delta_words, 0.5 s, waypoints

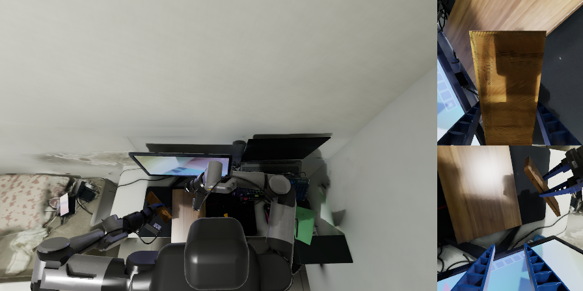R -154 984 266, -47 88 1, -88 -47 1, 39. L -346 1122 196, 46 77 45, -53 64 -56, 65. Camera 1239, 0 87 49, 100 0 0

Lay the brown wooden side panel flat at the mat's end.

R right 0 open 1 L left 25 down 20 away 1 tipnear 6 ccw 4 tipleft 10 close 40
